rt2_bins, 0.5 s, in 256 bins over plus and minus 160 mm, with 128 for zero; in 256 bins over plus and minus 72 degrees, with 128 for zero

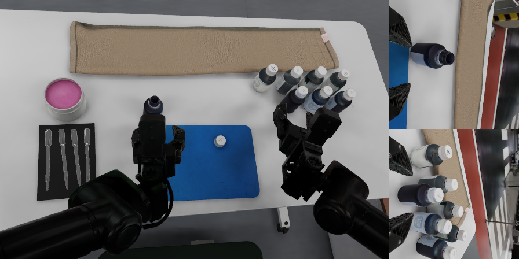R 509 -237 83, 82 -34 -46, -38 -93 0, 60. L 468 120 61, 78 -15 -61, -7 -99 16, 58. Camera 147 209 855, 36 -20 -91, -8 -98 18

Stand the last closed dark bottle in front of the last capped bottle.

0 128 128 128 128 128 128 91 117 61 123 127 183 185 138
